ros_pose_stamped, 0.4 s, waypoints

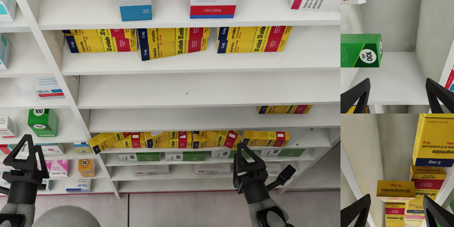R 348 -117 -214, 97 25 -5, -5 -2 -100, 67. L 340 369 -89, 100 -9 1, -1 1 100, 70. Camera 16 70 810, 40 -1 -92, -3 -100 0
right_pose: {position: {x: 0.3478, y: -0.1169, z: -0.2139}, orientation: {x: -0.577, y: 0.441, z: -0.422, w: 0.543}}
right_gripper: {position: 0.0670}
left_pose: {position: {x: 0.3405, y: 0.3688, z: -0.0895}, orientation: {x: 0.519, y: 0.476, z: 0.477, w: 0.525}}
left_gripper: {position: 0.0697}

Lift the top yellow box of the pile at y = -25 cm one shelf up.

right_pose: {position: {x: 0.3755, y: -0.1083, z: -0.2132}, orientation: {x: -0.578, y: 0.439, z: -0.416, w: 0.548}}
right_gripper: {position: 0.0624}
left_pose: {position: {x: 0.3404, y: 0.3710, z: -0.0895}, orientation: {x: 0.520, y: 0.478, z: 0.477, w: 0.523}}
